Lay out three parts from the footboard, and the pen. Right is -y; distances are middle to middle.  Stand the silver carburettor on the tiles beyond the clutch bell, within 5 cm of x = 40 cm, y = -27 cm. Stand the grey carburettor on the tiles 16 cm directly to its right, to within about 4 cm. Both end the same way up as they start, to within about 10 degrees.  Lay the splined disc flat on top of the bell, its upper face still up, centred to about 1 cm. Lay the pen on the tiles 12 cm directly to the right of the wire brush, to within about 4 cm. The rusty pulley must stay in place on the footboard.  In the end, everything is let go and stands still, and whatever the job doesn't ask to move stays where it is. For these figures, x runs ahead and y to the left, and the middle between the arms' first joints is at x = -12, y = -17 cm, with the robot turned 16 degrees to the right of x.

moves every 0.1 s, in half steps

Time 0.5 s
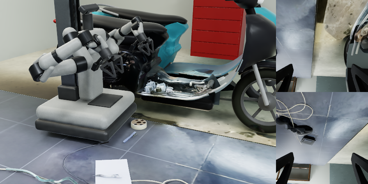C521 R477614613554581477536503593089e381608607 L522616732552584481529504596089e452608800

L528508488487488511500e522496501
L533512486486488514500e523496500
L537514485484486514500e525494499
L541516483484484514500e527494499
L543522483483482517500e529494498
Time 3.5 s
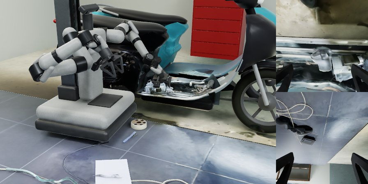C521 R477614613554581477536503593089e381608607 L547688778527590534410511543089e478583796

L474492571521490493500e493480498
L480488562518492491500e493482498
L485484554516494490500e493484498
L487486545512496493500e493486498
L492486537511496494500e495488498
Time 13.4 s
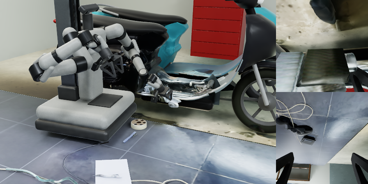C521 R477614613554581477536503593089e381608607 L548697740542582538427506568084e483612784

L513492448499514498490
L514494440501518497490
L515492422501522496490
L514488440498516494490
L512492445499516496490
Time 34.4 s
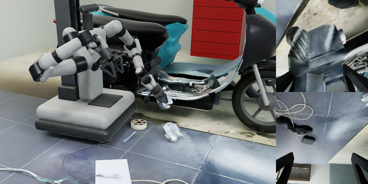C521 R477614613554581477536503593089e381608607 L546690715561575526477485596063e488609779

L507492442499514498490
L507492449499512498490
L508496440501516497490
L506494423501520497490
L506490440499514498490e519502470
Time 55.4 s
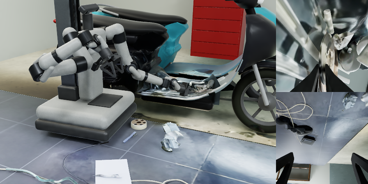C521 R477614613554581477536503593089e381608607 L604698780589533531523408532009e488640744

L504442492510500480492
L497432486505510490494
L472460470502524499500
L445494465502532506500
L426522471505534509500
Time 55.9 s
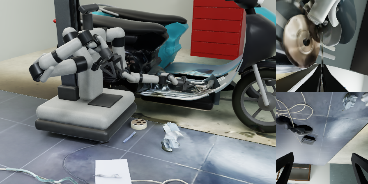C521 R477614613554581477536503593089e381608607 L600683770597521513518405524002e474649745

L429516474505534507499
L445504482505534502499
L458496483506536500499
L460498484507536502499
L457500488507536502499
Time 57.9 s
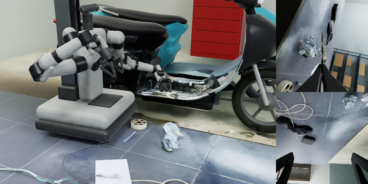C521 R477614613554581477536503593089e381608607 L554686741532529410519405476002e470635779

L456510473503538497499e533442533
L455510476502536495499e532444529
L456512480504536494499
L457512475504538492499
L457512469501538491499
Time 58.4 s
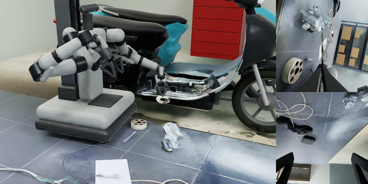C521 R477614613554581477536503593089e381608607 L542690734503530405509405470002e478625783

L455516469502538493499
L454520468500538494499
L456520467500538494499
L457520464497538492499
L455524463498538494499
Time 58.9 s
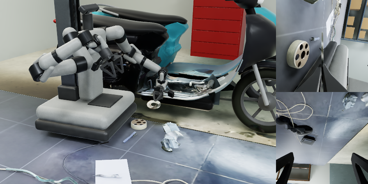C521 R477614613554581477536503593089e381608607 L527696726468532411493405468002e484622779

L452524462498538494499
L455522463498536494499
L463518469498530494499
L472514476499524496499
L484508486497514499499e516490486
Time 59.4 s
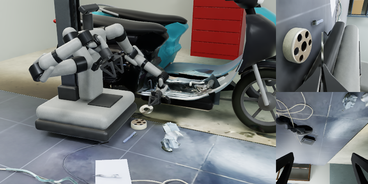C521 R477614613554581477536503593089e381608607 L517702719447534422483406471002e487623774

L484506486497512499499e516488486
L487506488499512496499
L488508485499514496499
L487508488499512498499
L487506488497510499499
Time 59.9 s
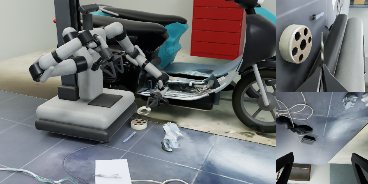C521 R477614613554581477536503593089e381608607 L514703717440535427479406472002e490621771

L488506491497508499499
L487506492497508499499
L487506492497508499499e511490490
L488504491497508499499e513488489
L500500494
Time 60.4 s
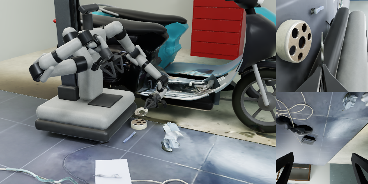C521 R477614613554581477536503593089e381608607 L511705716436534431478406474002e491621769

L505498496
hold
hold
L497502497
hold
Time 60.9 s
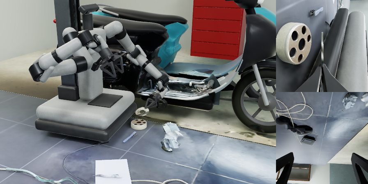C521 R477614613554581477536503593089e381608607 L512704716436534431477406475002e491621769

hold
L489518487
L479530476
L474528475
L479526484
L485522488
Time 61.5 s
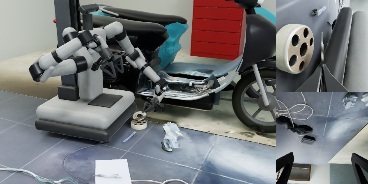C521 R477614613554581477536503593089e381608607 L507710711436534431477406475002e490624767

L489518487
L494514489
L495514493e506500487
L497512497e506498487
L497510499
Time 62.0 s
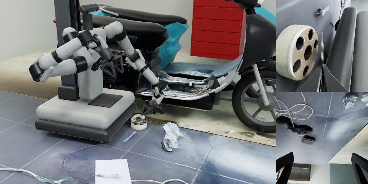C521 R477614613554581477536503593089e381608607 L505714709436534431477406475002e490626764

L502508495
L499510496
L497510499
L499504498
hold
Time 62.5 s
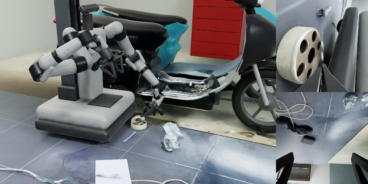C521 R477614613554581477536503593089e381608607 L505716709436535431476406474002e491627763

hold
hold
hold
hold
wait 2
L500500500500500500539
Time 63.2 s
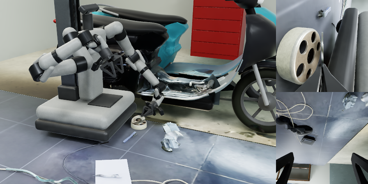C521 R477614613554581477536503593089e381608607 L505716708436534431477406475002e491627763

L501500502500500500539
L501500502500500500529
L500502500500500500509
hold
hold
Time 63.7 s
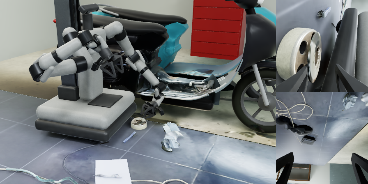C521 R477614613554581477536503593089e381608607 L505716708436534431477406475040e491627762

hold
L507500508
L515500518
L521496524
L527488522
L532462525
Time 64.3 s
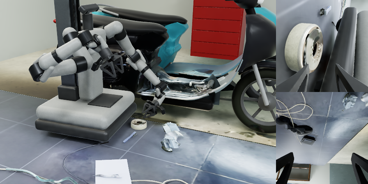C521 R477614613554581477536503593089e381608607 L508715713436534431478406475040e492626762

L534440530
L535428538502500499540
L531432544504500501540e517440530
L514462527503500501536e512460515
L509486512502500499516
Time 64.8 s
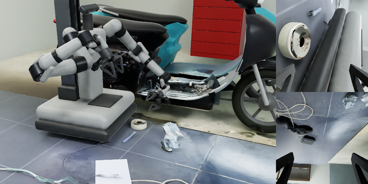C521 R477614613554581477536503593089e381608607 L516700719436534431476406475086e495615768

L499500504502500499506
L497502503
hold
L497502503
L497502503
L499502503
hold
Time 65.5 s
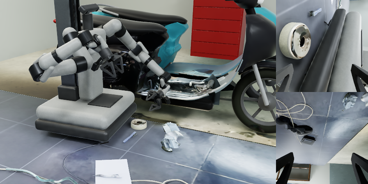C521 R477614613554581477536503593089e381609607 L516700719436534431476406475089e495615768

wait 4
R503514486509514501495
R505528473518526502495
R506538464521532505492
R505536462523534505495
R505534462522534503492
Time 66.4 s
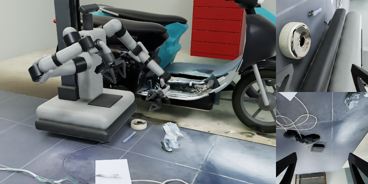C521 R479621607547586479555491583078e380610608 L516700719436534431476406475089e495615768

R506536464520532503495
R506536464521534505492
R506536464523534505494
R506536464523532505491e506518500
R506536464521532505495e508518497
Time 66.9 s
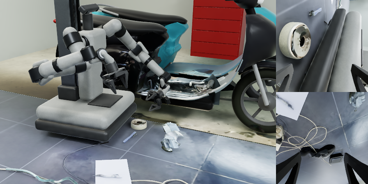C521 R480632599537592486577479560065e379612608 L516700719436534431476406475089e495615768

R507524461518532502492
R508526463518532502495
R505536462520534503492
R507536468520532503495
R506536468520532503492
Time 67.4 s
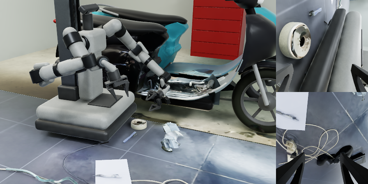C521 R482638590532595492591472531052e380613608 L516700719436534431476406475089e495615768

R504536469520532503494e509514497
R500538470521532505491e508518499
R499530468520532503494
R500528466518532502492
R497536469520534503495
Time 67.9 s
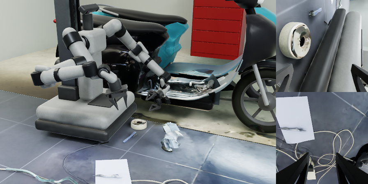C521 R482647584527596501596473503040e382615607 L516700719436534431476406475089e495615768

R497538474520532503493
R497538474520532503495
R496540478514534503500
R494538479506538506500e500516506
R491542480503538508500e500518506
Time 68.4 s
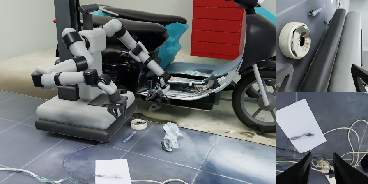C521 R480657577525597506593478469033e382616607 L516700719436534431476406475089e495615768

R489538483504536505500
R489536476501536504500
R487544481502536506500
R486544484502536506500
R484544485503536508500
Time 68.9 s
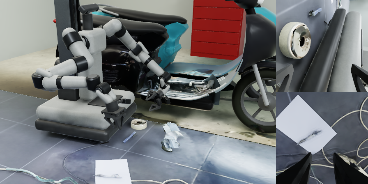C521 R477669571521598501576485436033e383618607 L516700719436534431476406475089e495615768

R484544486503536508500
R484542485502536506500e510512498
R484538485500534506500e511514500
R486536484501536504500
R485536482501538504500
